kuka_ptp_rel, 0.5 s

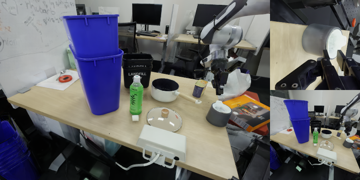R joints -12 41 -22 -98 24 86 -85, 422 -178 119, -50 56 -66, -42 52 75, 22. Camera 258 510 469, 65 -54 -53, -62 -78 3

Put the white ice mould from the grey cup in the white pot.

PTP_REL {A1 -0.29, A2 -0.04, A3 0.17, A4 -0.03, A5 0.10, A6 -0.03, A7 0.00}
GRIP(22.0)
